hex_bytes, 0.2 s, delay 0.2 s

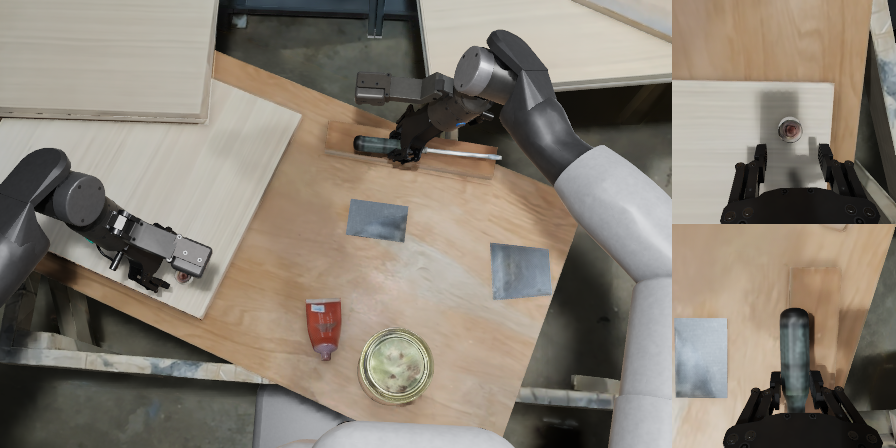R 97 982 439, -40 92 5, 11 0 99, 28. L -251 968 232, 26 96 -10, -38 0 -93, 49. Camera 1044, 0 96 30, 100 0 0

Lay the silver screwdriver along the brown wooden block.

81282E86D7E57FF831FFF8008008008008008004DE
